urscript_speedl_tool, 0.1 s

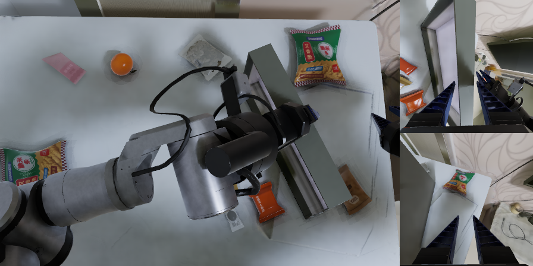R 335 817 281, -28 71 65, 92 0 40, 35. L 172 759 243, 59 67 45, 62 -73 28, 54. Camera 913, 0 96 28, 100 0 0

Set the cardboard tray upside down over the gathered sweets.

speedl(in_tool([0.000, 0.000, 0.000, 0.00, 0.00, 0.00]), a=5) # right
rq_move(167) # right
speedl(in_tool([0.010, -0.035, -0.046, 0.05, 0.01, 0.04]), a=5) # left
rq_move(119) # left
